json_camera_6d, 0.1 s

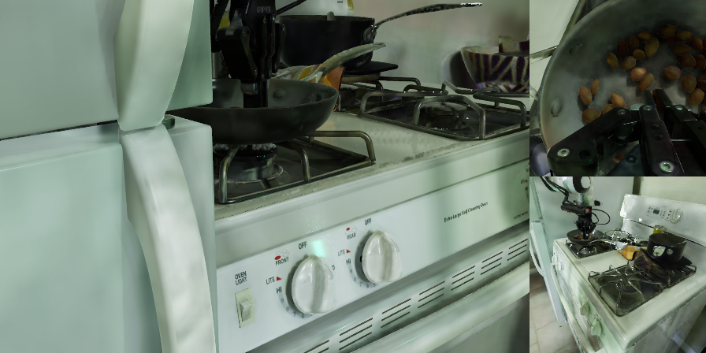R -10 -80 671, 1 96 28, -37 26 -89, 9. Camera 194, 0 -95 -30
{"arm": {"position": [-0.010, -0.080, 0.671], "rotation": [0.927, 0.091, -0.364, -0.375, 0.263, -0.889], "gripper": 0.009}}

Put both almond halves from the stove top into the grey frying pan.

{"arm": {"position": [-0.013, -0.080, 0.673], "rotation": [0.924, 0.098, -0.369, -0.382, 0.267, -0.885], "gripper": 0.000}}
